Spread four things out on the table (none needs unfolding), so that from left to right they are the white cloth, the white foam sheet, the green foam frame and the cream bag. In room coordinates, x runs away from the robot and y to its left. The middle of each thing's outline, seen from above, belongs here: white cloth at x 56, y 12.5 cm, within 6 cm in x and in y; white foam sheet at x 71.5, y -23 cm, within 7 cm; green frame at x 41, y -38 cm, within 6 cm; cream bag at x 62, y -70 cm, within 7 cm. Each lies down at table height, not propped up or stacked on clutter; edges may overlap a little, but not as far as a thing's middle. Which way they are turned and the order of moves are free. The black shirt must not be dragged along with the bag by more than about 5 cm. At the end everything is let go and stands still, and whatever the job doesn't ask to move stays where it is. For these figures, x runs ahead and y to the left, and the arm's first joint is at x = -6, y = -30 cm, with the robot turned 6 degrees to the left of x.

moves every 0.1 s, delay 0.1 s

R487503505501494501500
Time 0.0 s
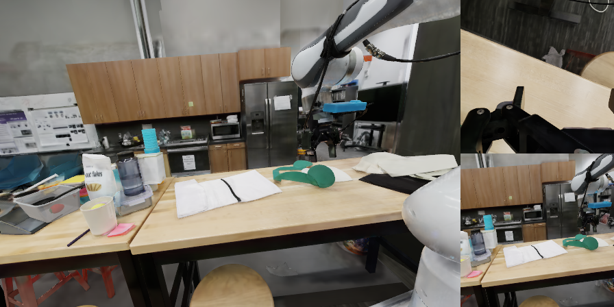C514 R575547382506598480408498460088e601461281

R474507511502487501500
R462510516503482502493
R456511518504479502493
R454511520503479502492
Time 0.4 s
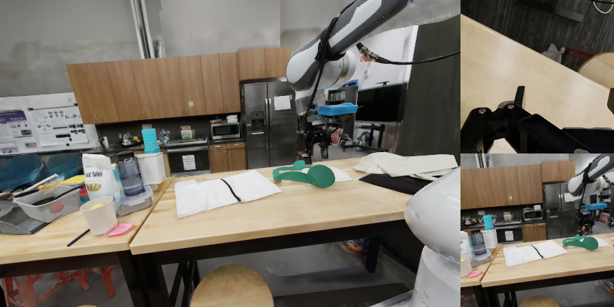C514 R569549384508598483414498450083e601461283

R454510521503478502500
R455509522503478503495
R455509523503478503500
R455508523503478503494
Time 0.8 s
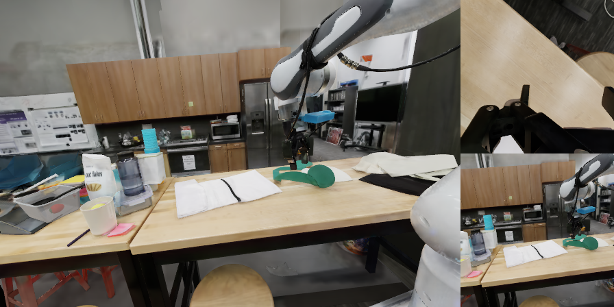C514 R556552389509599489426499432076e599459290

R454508523503478503500
R454508523503478503494
R454509523504478502500
R454509523504478502495
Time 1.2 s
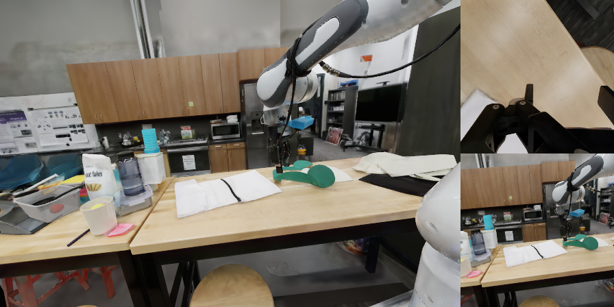C514 R543556394508599494443500418069e596458297

R454509523504478502500
R455509524504477501495
R456509525504477501500
R456509525504477501494
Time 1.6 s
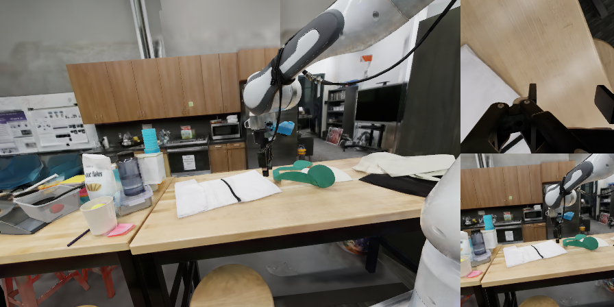C514 R530559399506600499462502408063e591458305

R455509525504478501500
R455509525505478501493
R454509525505477501500
R454509525505477502495
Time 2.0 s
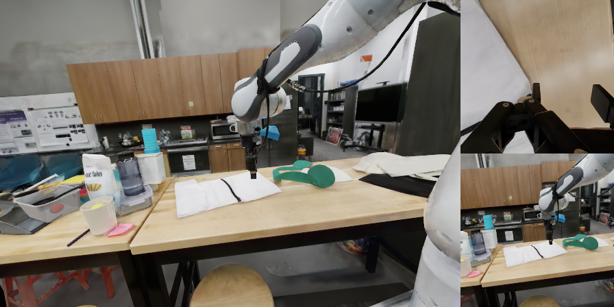C514 R517562404504600504482505402056e586459312

R454509525504477502500
R456508524504479501495
R461507522504481501500
R466505520504484501500
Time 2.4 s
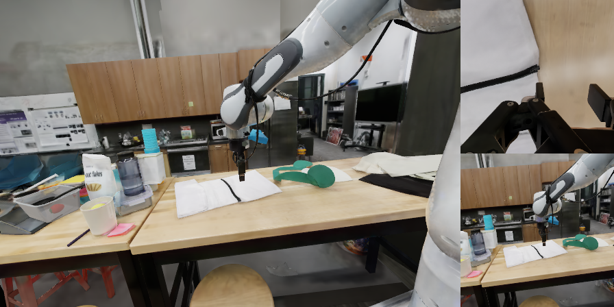C514 R505565409501600508503508400051e580460320

R476503515503488501500
R480501514503490501500
R483500512503491500500
R483499511503492500500
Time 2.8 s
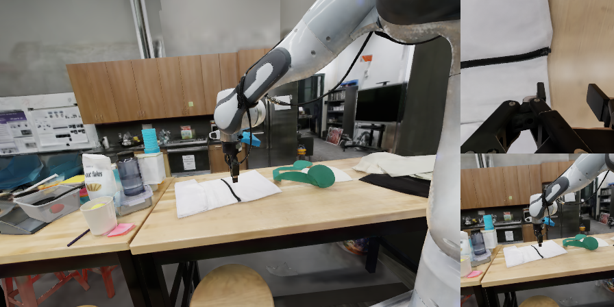C514 R498568413499599510515510402049e577462324

R484499510503493500500
R485500510502493501500
R486500510502493501500
R487500510502494501500
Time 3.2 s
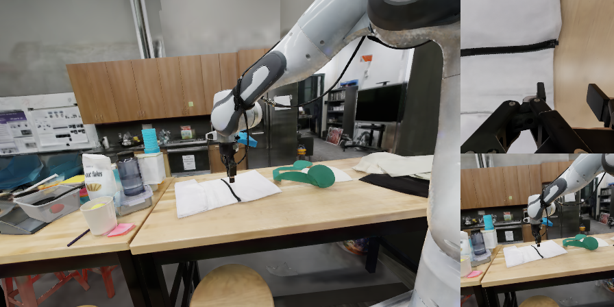C514 R495568414498599511520511403049e575463326

R487500509502494501500
R489499507502495501500
R492498506502496500500
R494497505502497500500
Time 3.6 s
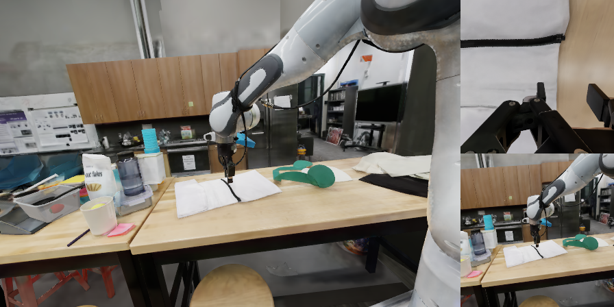C514 R492569415497599512524512404049e574464328

R495497505
R496497505
R496497505
R497497504
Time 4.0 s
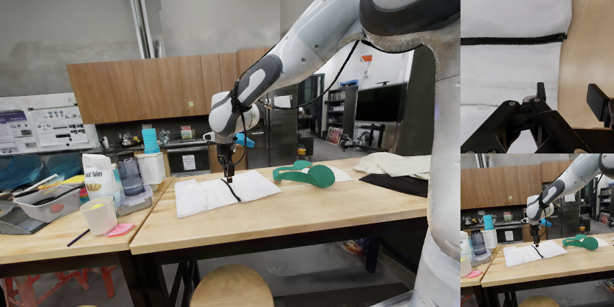C514 R492569416497599512525513404049e574464328

R498498502
R499499501
hold
hold
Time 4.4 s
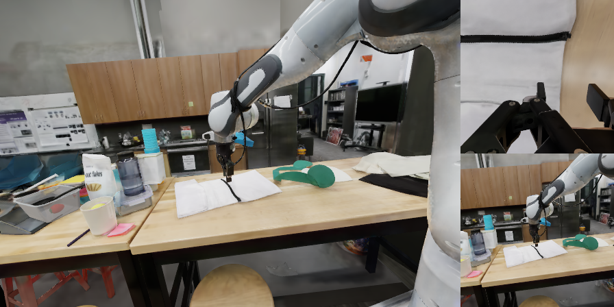C514 R491568417497599513526514405049e573464328

hold
R497514500
R493527500500501500500
R491540499
R490547498499503500500
R491549497499504500500
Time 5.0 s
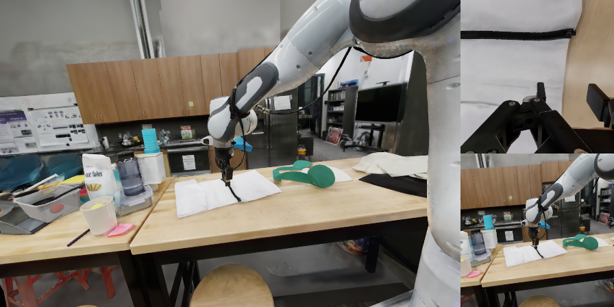C514 R489575417496599513528514405049e571466331

R492545497500505500500
R495532497500504500500
R498526497500504500500
R501520498500504500500
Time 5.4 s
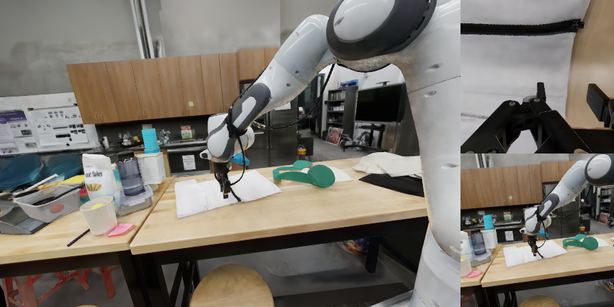C514 R486588417497599512527513405049e566470337

R502518499501504500500
R503516498501504500500
R503514498501503500500
R504512498501503500500
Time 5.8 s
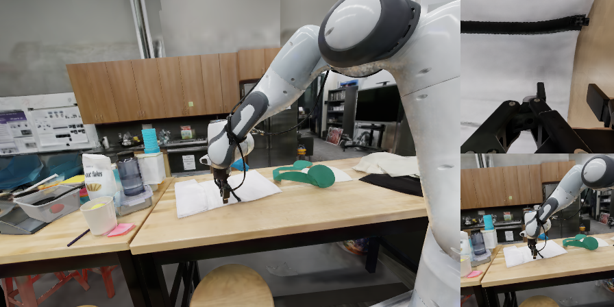C514 R485593417496599512527513405049e565471339

R504511498500503500500
R505510498500504500500
R505510498500504500500
R506509498501504500500
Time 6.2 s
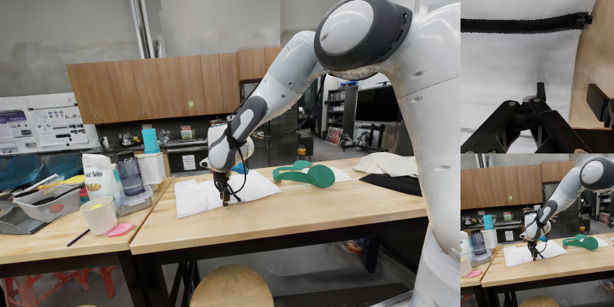C514 R484597417496599512527513405049e564473341

R506506499501503500460
R506505498501503500460
R507505497500503500460
R508506495499504499464
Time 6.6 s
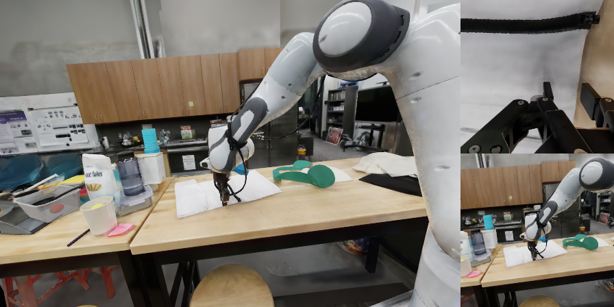C514 R484597418495599514527515405032e563473341

R508507494499504499472
R508506495499503499482
R508506496499502499491
R507505497499502499491
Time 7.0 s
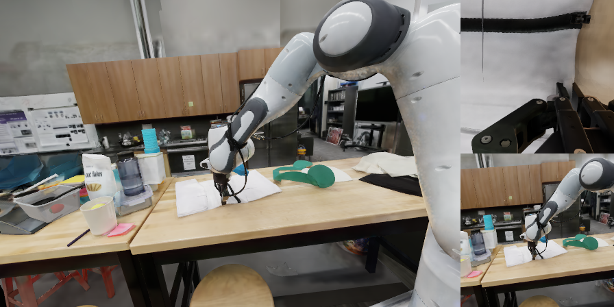C514 R484597417495599513525514404010e563473341

R506504497499502499491
R506503498
R505503498
R505503498
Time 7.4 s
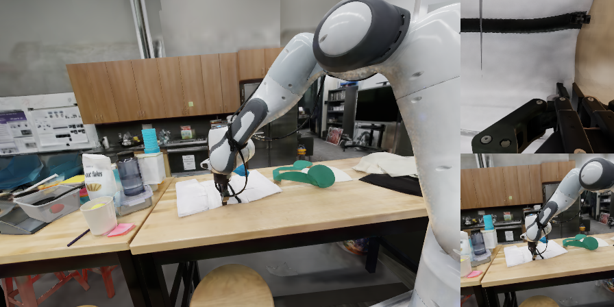C514 R485598417496599513524514404010e563473341

R505502498
R505502498
R505502498
R505502498
R504502498
R504502498
R504502498
R504502498
R504502498
R504502498
R504502498
R504502498
R504502498
R504502498
R498493494
R492485490
R481483484500504499491
R471481478500507499491
R463482475500510499491
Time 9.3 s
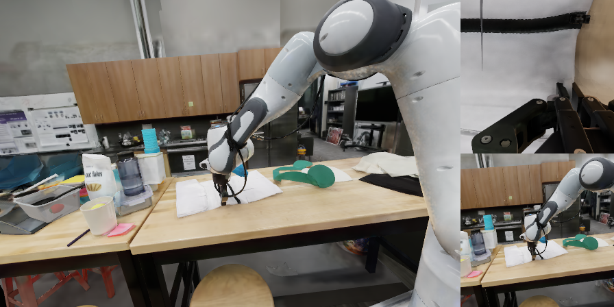C514 R483597415496599513521514403009e563473340

R459483477500511499491
R458485481500512499491
R457487485500512499491
R467490494501509499491
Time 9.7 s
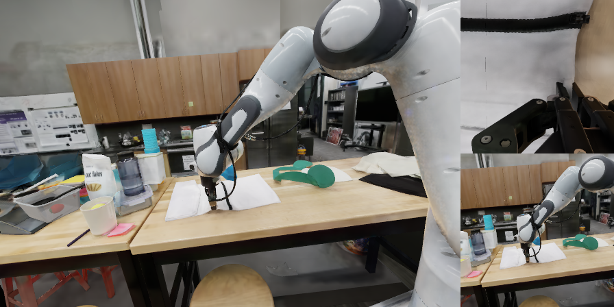C514 R473595405498599513510513401010e559473337

R469492496501508499491
R471493497501508499491
R471493496501508499491
R476491498501506499491
